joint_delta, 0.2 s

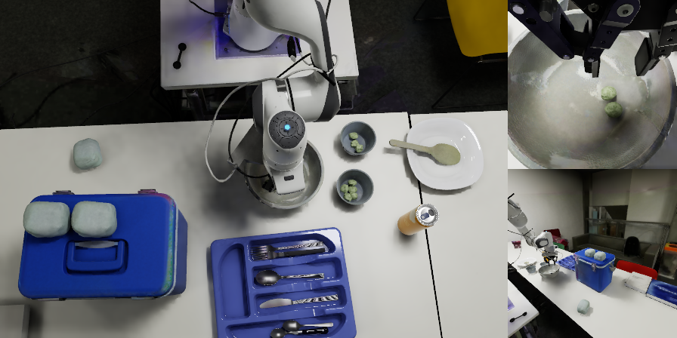R joints 7 10 0 -141 0 152 -50, 480 59 115, 0 0 -100, 84 -54 0, 43. Camera 789 0 1248, -28 0 -96, 1 100 -1

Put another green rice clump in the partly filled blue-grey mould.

R498556503507498549468492
